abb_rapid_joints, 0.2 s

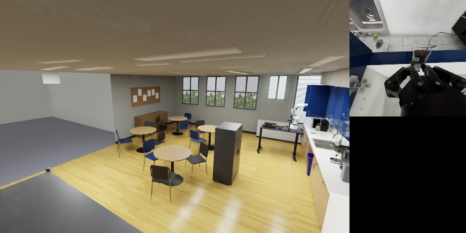R joints 26 -26 -43 -105 -4 124 -22, 543 -239 681, 64 2 -76, -1 100 2, 27. Camera -350 -6208 1535, -54 82 -21, 83 55 0
MoveAbsJ [25.5,-25.7,-43.2,-105.0,-3.5,124.1,-22.0], vmax, fine, tool0;
g_MoveTo 27.5;

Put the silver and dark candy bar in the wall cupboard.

MoveAbsJ [30.5,-15.1,-50.2,-95.9,3.1,124.0,-25.6], vmax, fine, tool0;
g_MoveTo 0.2;
